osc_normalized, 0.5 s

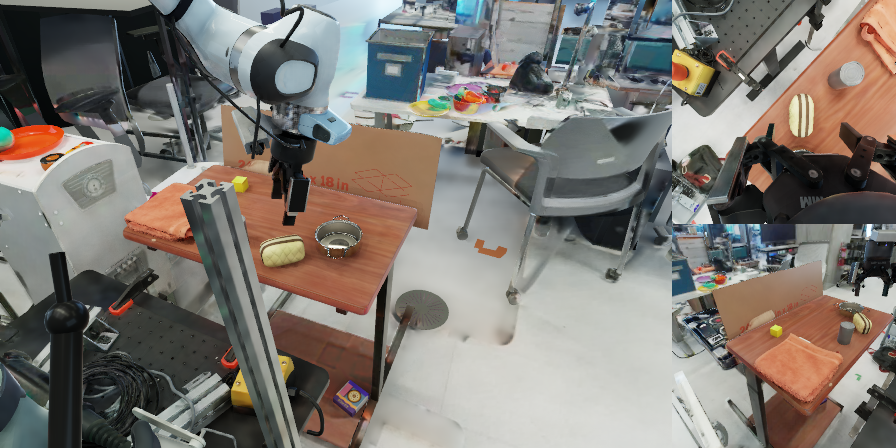R 504 -84 121, -19 18 -96, 67 74 0, 87. Camera -15 -494 571, 70 40 -59, 48 -88 -2

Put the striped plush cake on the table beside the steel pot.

done
